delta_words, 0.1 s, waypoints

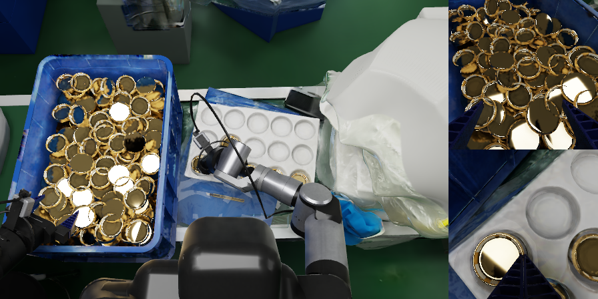R -67 1263 460, -34 85 42, 77 0 63, 3. L -435 962 222, 32 60 73, 92 0 -40, 103. Camera 1304, -1 93 36, 100 1 0

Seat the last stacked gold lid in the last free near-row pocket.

R right 3 down 9 away 1 tipaway 0 close 3
